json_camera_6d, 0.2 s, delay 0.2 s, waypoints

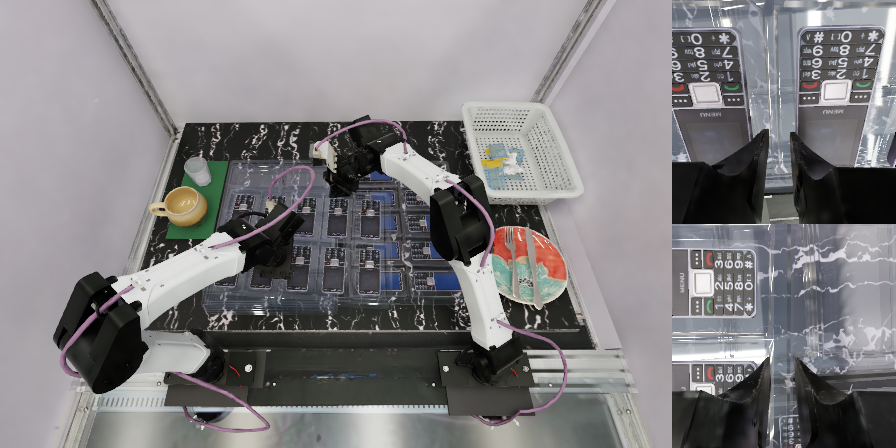R -11 -90 959, -72 30 62, 5 -87 48, 16. L -129 116 837, 7 17 98, 100 4 -8, 15. Camera 856, -2 -51 -86
{"right": {"position": [-0.011, -0.090, 0.959], "rotation": [-0.688, -0.383, -0.616, 0.054, -0.874, 0.483], "gripper": 0.016}, "left": {"position": [-0.129, 0.116, 0.837], "rotation": [0.050, -0.984, 0.170, 0.996, 0.038, -0.076], "gripper": 0.015}}

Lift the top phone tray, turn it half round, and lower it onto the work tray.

{"right": {"position": [-0.010, -0.101, 0.933], "rotation": [-0.698, -0.412, -0.586, 0.075, -0.856, 0.511], "gripper": 0.015}, "left": {"position": [-0.131, 0.102, 0.813], "rotation": [0.026, -0.996, 0.091, 0.992, 0.015, -0.123], "gripper": 0.015}}
